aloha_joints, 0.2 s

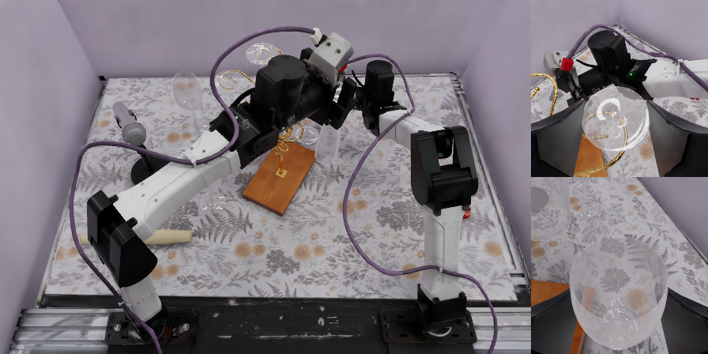R joints 10 129 91 24 -58 -11, 539 -66 148, 36 92 -14, 93 -36 0, 75. L joints -48 101 103 -12 0 0, 361 -103 369, 65 -74 -17, -75 -66 -1, 63. Camera -169 26 934, 52 2 -86, 0 -100 -3
[-0.845, 1.760, 1.790, -0.212, 0.002, 0.003, 0.70, 0.179, 2.246, 1.588, 0.417, -1.005, -0.192, 0.84]

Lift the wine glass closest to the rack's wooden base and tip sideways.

[-0.831, 1.788, 1.858, -0.264, -0.007, -0.011, 0.54, 0.179, 2.246, 1.588, 0.417, -1.003, -0.189, 0.68]
